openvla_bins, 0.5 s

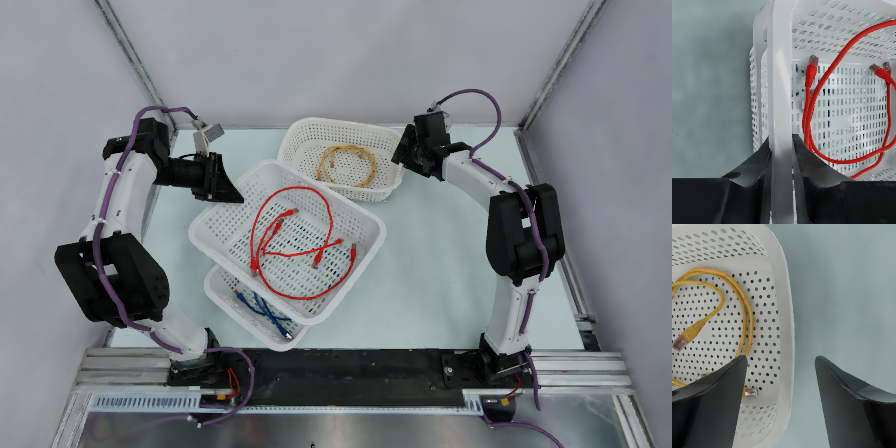R 190 -170 966, -7 -29 96, 92 36 17, 57. L -224 -63 798, 75 4 66, 65 15 -75, 13. Camera 854, -2 -51 -86

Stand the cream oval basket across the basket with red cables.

121 139 149 128 128 128 161 128 133 132 129 128 129 0
